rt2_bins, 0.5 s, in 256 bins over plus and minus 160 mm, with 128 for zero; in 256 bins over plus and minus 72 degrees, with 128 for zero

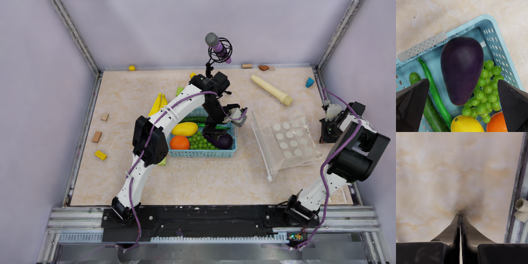R 318 -496 17, 41 0 -91, 1 -100 0, 0. L 313 -55 131, -27 -50 -82, -89 45 2, 87. Camera -159 13 964, 48 3 -87, 0 -100 -3

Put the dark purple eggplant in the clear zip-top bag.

0 128 128 128 128 128 128 255 128 123 97 128 128 121 1
